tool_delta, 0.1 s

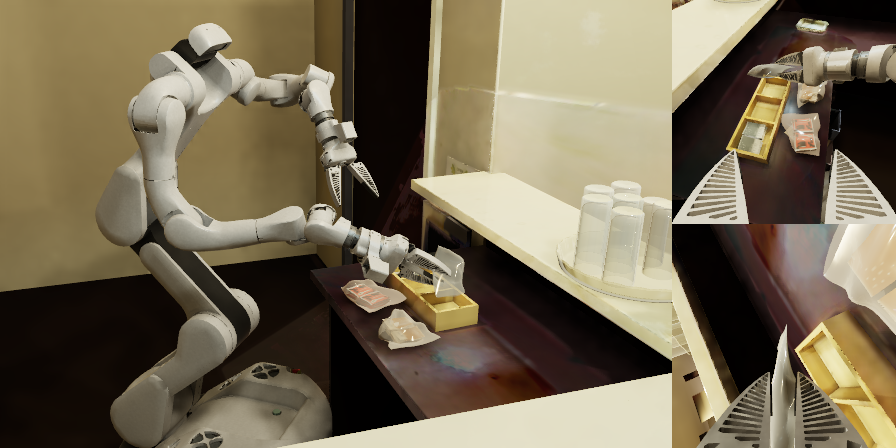R 265 741 1650, 91 41 1, -39 84 37, 31. L 59 625 1919, 36 77 -52, -82 0 -57, 119. Camera 870, 0 34 94, 100 0 0

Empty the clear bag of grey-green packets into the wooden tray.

R536483512500508493497 L500500500500500500501
